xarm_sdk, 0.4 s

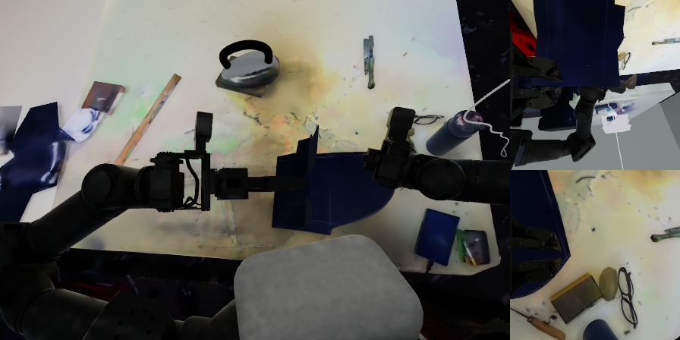R 434 -178 19, 38 -4 -92, -22 -97 -5, 10. L 282 23 316, 13 -88 -45, -13 -46 88, 9. Camera 156 2 854, 27 20 -94, 6 -98 -19
right.set_servo_cartesian([434.2, -177.9, 19.3, -176.9, -22.3, -14.0])
right.set_gripper_position(95)
left.set_servo_cartesian([281.8, 23.0, 315.6, 117.1, -10.3, 3.1])
left.set_gripper_position(82)

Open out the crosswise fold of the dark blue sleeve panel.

right.set_servo_cartesian([434.2, -177.5, 10.7, -177.0, -22.3, -13.8])
right.set_gripper_position(89)
left.set_servo_cartesian([281.7, 23.0, 315.7, 117.1, -10.3, 3.1])
left.set_gripper_position(0)
